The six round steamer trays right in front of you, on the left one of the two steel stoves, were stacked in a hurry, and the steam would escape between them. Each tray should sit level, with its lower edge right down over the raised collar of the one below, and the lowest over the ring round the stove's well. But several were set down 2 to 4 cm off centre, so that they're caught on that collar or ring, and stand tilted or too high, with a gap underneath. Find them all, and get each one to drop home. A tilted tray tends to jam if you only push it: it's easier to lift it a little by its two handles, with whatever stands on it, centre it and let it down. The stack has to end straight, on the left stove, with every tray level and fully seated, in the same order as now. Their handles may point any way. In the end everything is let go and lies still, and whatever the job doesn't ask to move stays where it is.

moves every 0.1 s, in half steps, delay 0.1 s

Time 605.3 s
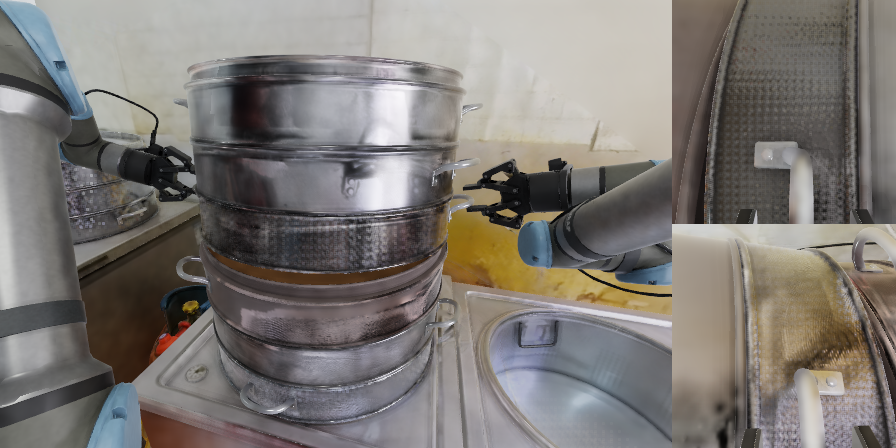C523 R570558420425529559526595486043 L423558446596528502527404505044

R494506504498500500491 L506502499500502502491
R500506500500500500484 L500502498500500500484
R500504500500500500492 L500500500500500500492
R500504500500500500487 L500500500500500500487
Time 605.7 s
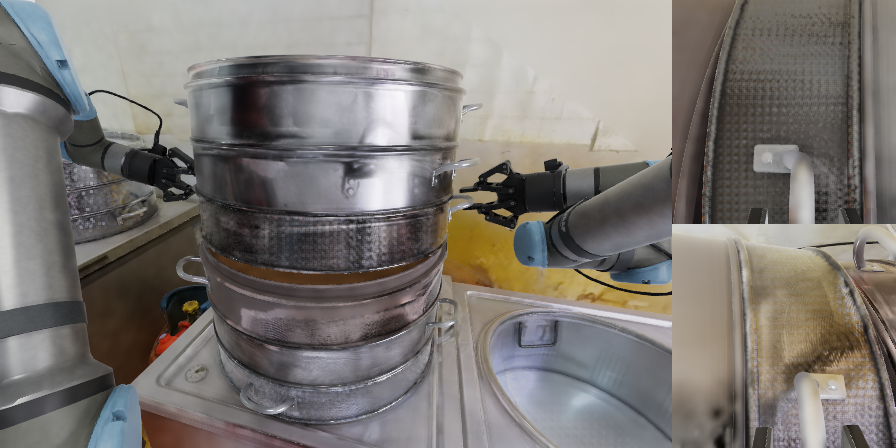C523 R569558421425529559526596486027 L424559446596528502528404504027

R500506500498500500494 L500502500498500500494
R500504500500500500489 L500504500498500500489
R500504500500500500495 L500502500500500500494
R502502498500500500489 L500502500500500500489
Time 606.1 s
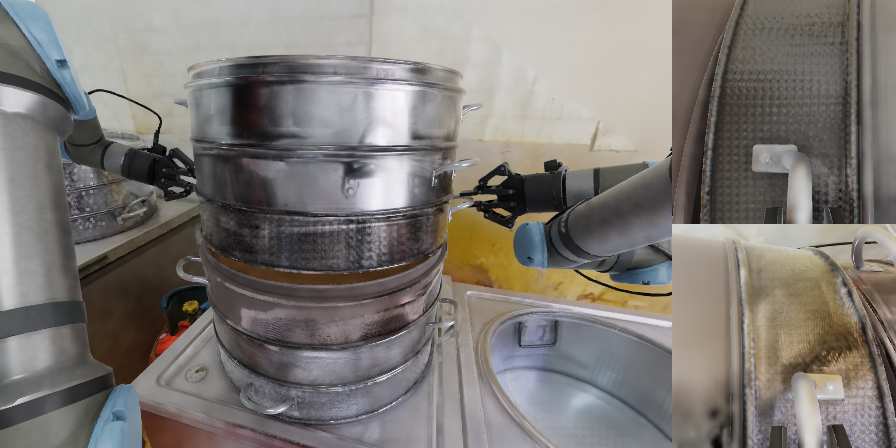C523 R569559421425530559526595486018 L424559446596528501528404505019

R502500498500500500494 L500502500500500500494
R502500498500500500485 L498502500500500500485
R502498500500500500489 L500498500500500500489
R500494500500500500489 L500496500500500500489
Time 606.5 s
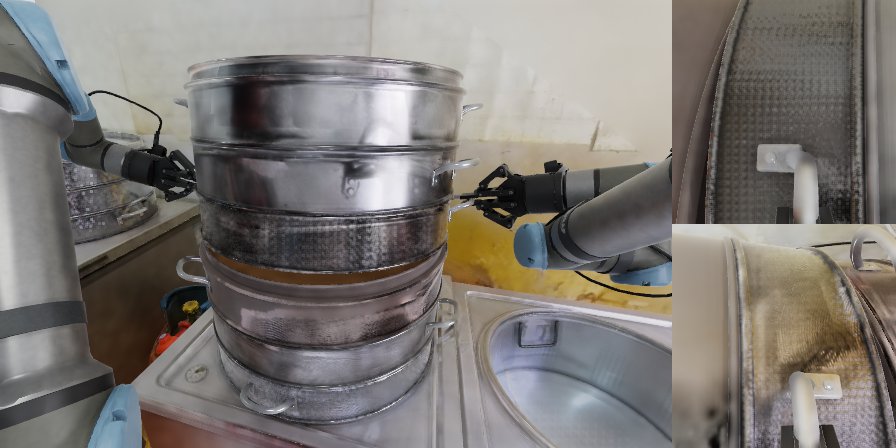C523 R569559420425530559526595485011 L424559446596528501528404504011

R500488498500500500489 L500494502500500500489
R500484498 L500492502
R500480498 L500490502
R498480498 L500488500
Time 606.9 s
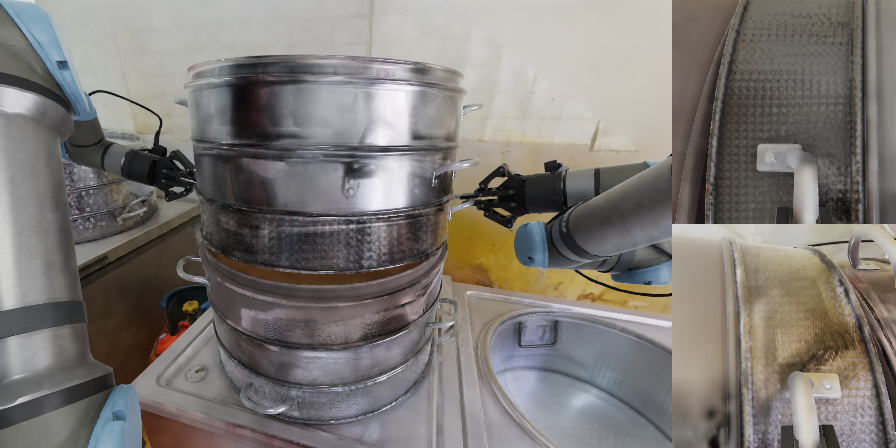C523 R570559420425530558526595484011 L424559446596528501528404505011

R498478498506500499490 L500488500504500500490
R498476496510500499490 L500486498506500499490
R498472494512500499490 L500482498510500499490
R498472494514500499490 L500478496510498499490
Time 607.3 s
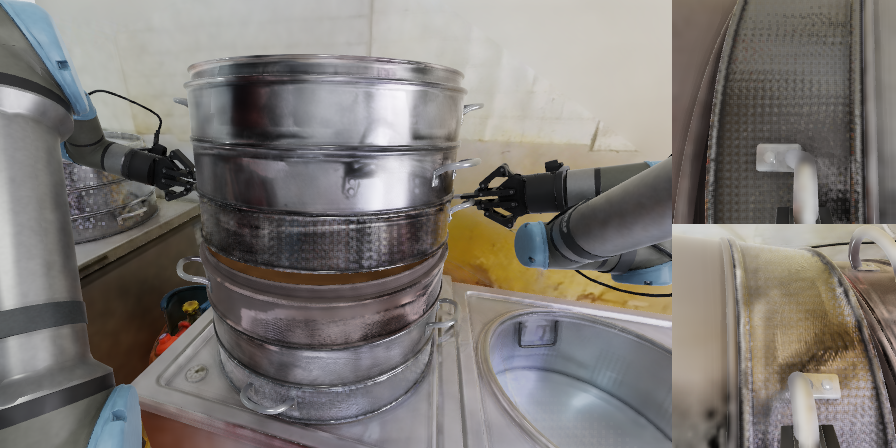C523 R570559420425530559526595485011 L424558446596528501528404503011

R498472494514500499490 L500478496510498499490
R498470494514498499490 L500478496510498499490
R498474494512498499490 L498478496510500499490
R498474494512498499490 L498478496510500499490
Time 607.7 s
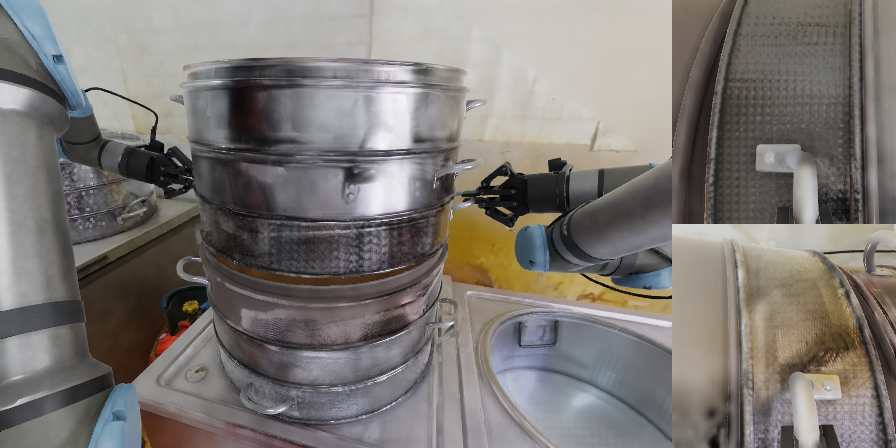C523 R570557419425527561527596491011 L424556445596527503527404498011

R498474494512500501490 L500480496508500501490
R498472496508500501490 L500478500506498501490
R498470498 L500476500
R498474500 L500480502
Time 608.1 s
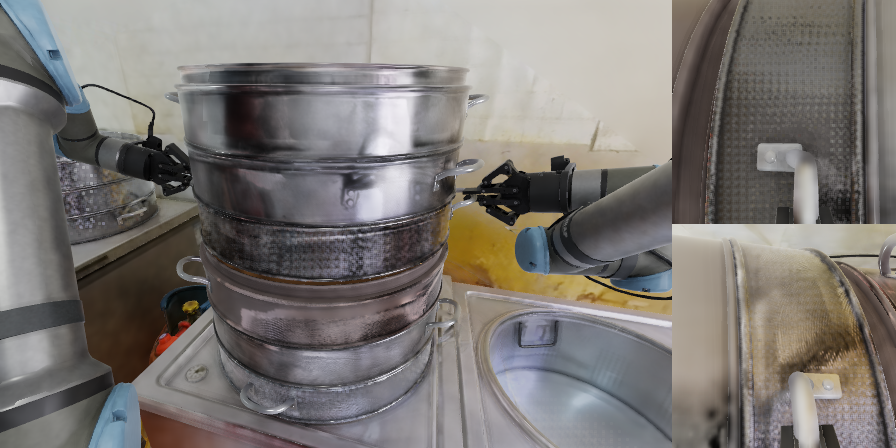C523 R570556418425525562527596494011 L424554444596527504527404495011

R498474498 L500484500
R498476498 L500488502
R498478498 L500488502
R498478498 L500488502
R498478500 L500488502
R498478500 L500488502
R498478498 L500488502
R498480498 L500488502
R498480498 L500488502
R498480498 L500488502
R498478498 L500490502
R498478498 L500490502
R495478488506498499490 L497490490
R492478479506498498490 L494490480
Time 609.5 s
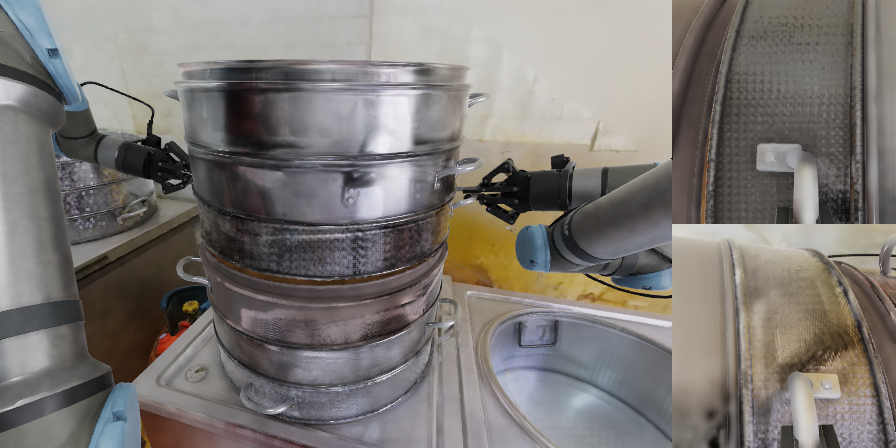C523 R570555418425525562527596494011 L424553444596527504527404495011

R490476473506498498490 L492492475504500500490
R493484483506500499490 L493500487
R495494492 L498508494
R498502498 L500512500
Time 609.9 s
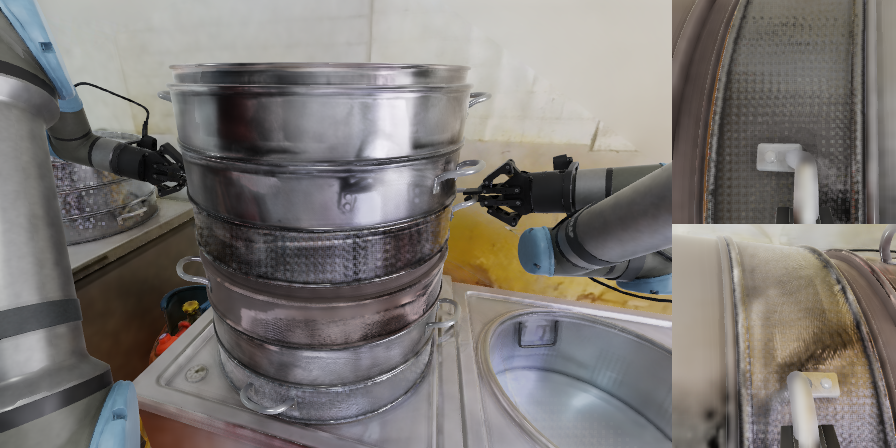C523 R568555415425525562527596495011 L423554441596527504527404494011

R498506500 L500514500
R498502500 L500512502
R498500500 L500512502
R498498498 L500510502
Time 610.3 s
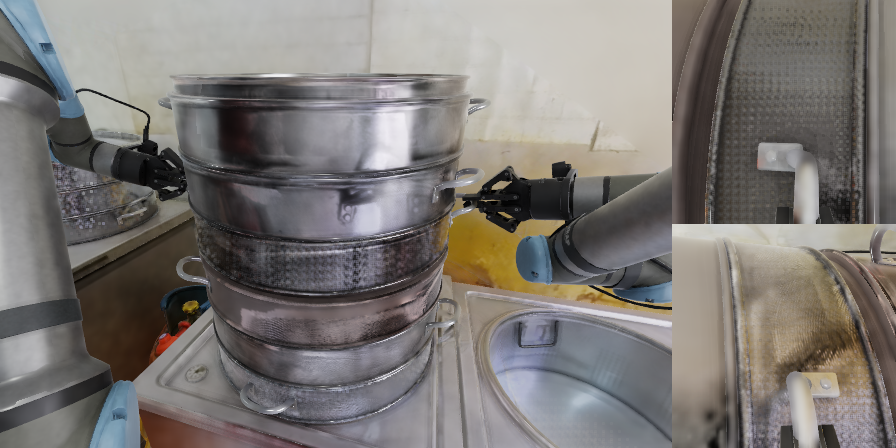C523 R569558415425525562527596495011 L423557441596527504527404494012

R498498498 L500508500
R498498500 L500508500
R498496500 L500506500
R498494500 L500506502
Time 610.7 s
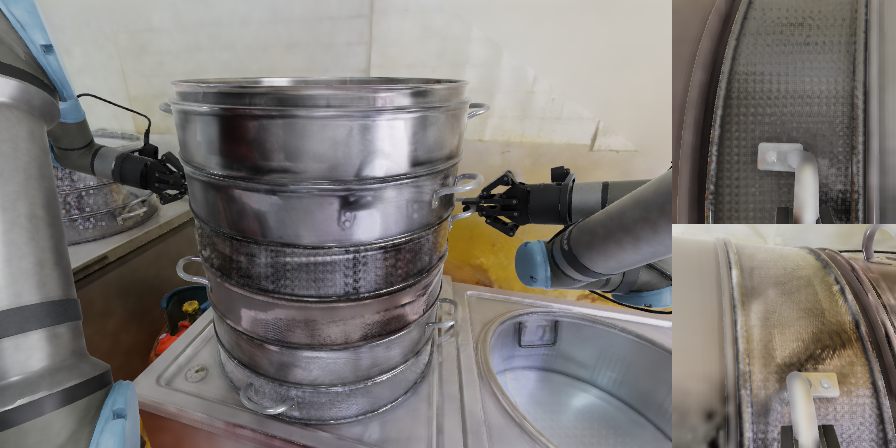C523 R569560415425525562527596495011 L423559441596527504527404494012

R498492500 L500504502
R498492500
R498492500 L500500500
R498490500 L500500500
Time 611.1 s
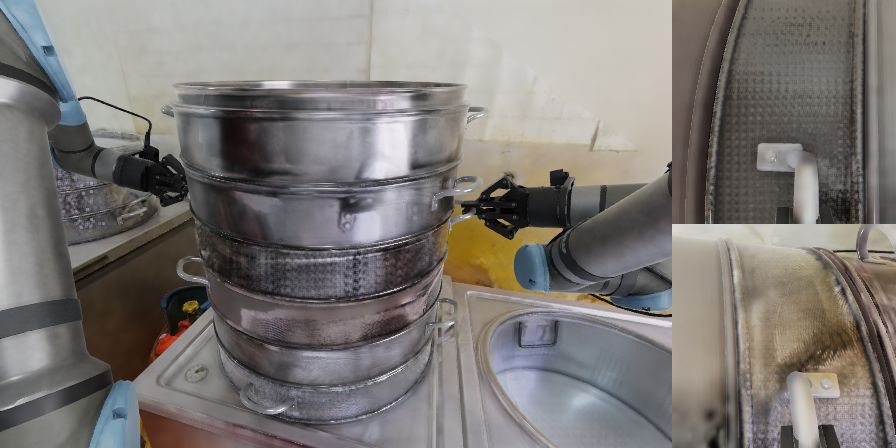C523 R569561415425525562527596495011 L423560441596527504527404494011

R498492500 L500500500
R498490500 L500500502
R498492500502500500490
R498492498 L500500500
